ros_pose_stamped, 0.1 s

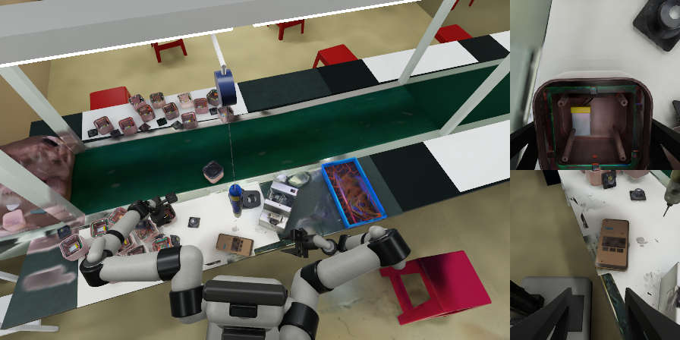R 250 -123 192, -2 86 -50, 100 2 1, 45. L 378 418 72, 17 -21 -96, -79 -62 -1, 83. Camera -82 -20 1304, 51 3 -86, 8 -100 2
right_pose: {position: {x: 0.2496, y: -0.1234, z: 0.1923}, orientation: {x: -0.605, y: -0.621, z: -0.350, w: 0.354}}
right_gripper: {position: 0.0450}
left_pose: {position: {x: 0.3783, y: 0.4183, z: 0.0722}, orientation: {x: 0.890, y: -0.435, z: 0.122, w: 0.056}}
left_gripper: {position: 0.0827}

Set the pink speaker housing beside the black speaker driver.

right_pose: {position: {x: 0.2498, y: -0.1233, z: 0.1925}, orientation: {x: -0.604, y: -0.622, z: -0.350, w: 0.355}}
right_gripper: {position: 0.0460}
left_pose: {position: {x: 0.3766, y: 0.4162, z: 0.0723}, orientation: {x: 0.892, y: -0.433, z: 0.117, w: 0.059}}
left_gripper: {position: 0.0725}
